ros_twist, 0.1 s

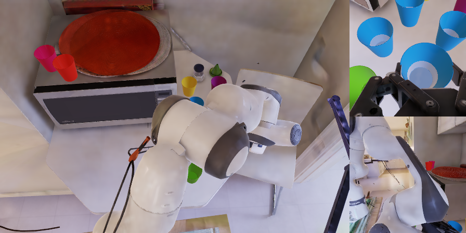R 468 -383 106, 59 36 -73, 52 -85 0, 76. Camera -96 -73 1093, 54 -7 -84, -13 -99 0

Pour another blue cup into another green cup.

twist: {linear: {x: -0.003, y: -0.002, z: -0.055}, angular: {x: 0.00, y: 0.00, z: 0.00}}
gripper: {position: 0.037}
